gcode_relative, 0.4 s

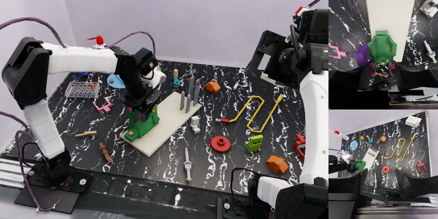R 238 -266 330, 83 18 -52, 2 -95 -30, 89. L 256 100 101, 31 -18 -93, -50 -86 0, 62. Camera -351 -97 716, 71 13 -69, 18 -98 0

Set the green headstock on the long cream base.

T2 G91 G1 X-2.4 Y1.2 Z-1.5 A0.1 B-0.3 C0.0 S21.4
